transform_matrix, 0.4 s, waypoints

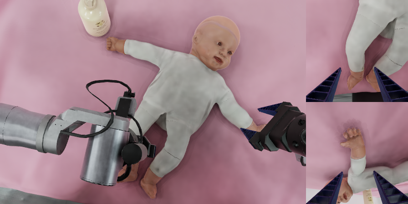R 352 -223 76, 18 41 -90, -85 52 7, 68. L 227 67 81, 12 -9 -99, 6 -99 9, 73. Camera 191 2 1034, 16 3 -99, 20 -98 0
right matrix: -0.497 -0.850 0.176 0.352 -0.749 0.523 0.406 -0.223 -0.437 0.070 -0.897 0.076; gripper: 0.068
left matrix: 0.991 0.058 0.120 0.227 0.068 -0.994 -0.086 0.067 0.114 0.093 -0.989 0.081; gripper: 0.073

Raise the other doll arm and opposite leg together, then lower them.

right matrix: -0.501 -0.849 0.171 0.352 -0.750 0.524 0.405 -0.215 -0.433 0.074 -0.898 0.032
left matrix: 0.993 0.051 0.107 0.227 0.059 -0.995 -0.075 0.066 0.103 0.081 -0.991 0.035; gripper: 0.074
